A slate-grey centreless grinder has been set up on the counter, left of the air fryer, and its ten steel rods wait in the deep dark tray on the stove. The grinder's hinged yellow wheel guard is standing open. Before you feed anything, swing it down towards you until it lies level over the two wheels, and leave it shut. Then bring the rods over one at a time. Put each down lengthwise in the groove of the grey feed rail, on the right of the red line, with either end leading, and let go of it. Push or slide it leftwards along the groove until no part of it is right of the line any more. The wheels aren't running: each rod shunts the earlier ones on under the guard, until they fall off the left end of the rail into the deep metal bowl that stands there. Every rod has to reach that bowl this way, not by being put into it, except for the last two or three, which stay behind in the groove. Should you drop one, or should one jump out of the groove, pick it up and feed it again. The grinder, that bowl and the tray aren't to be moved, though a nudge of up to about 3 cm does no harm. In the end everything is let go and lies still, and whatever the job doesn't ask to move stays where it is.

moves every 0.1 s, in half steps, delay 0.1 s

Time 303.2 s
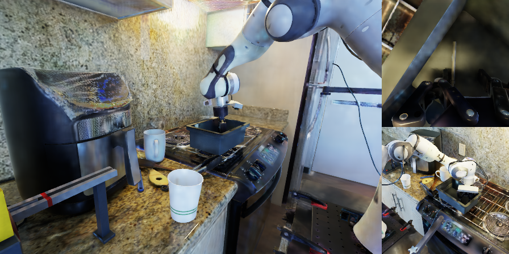C515 R544577481517599499493500400049e569459380

R502498498500502498460
R500500496500500500461
R500502496500500500470
R499504494500500500479
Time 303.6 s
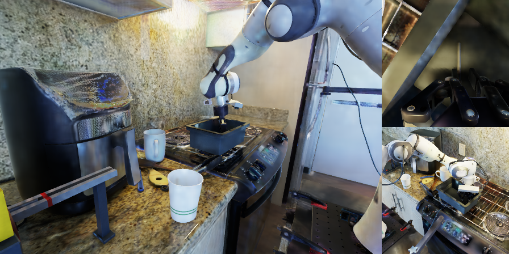C515 R545576482517599499493500400012e569459380

R499504494500500500488
R499504494500500500495
R499504494500500500495
R499504494500500500495
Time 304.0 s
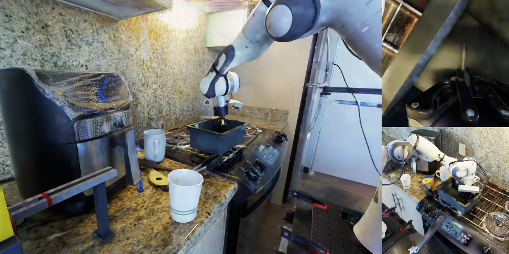C515 R545576481517598499493500400005e569458380

R499504494
R499504494
R499504494
R499504494
R497484494
R495464493
R482424484
R472384477
R455354449503502506495
R442342419505500511495
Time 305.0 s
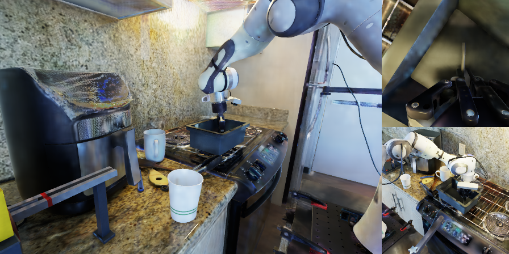C515 R540567478516599498493499400005e570453376

R434352386505496511495
R433366362503492510495
R434396344503484508495
R438420334503478506495
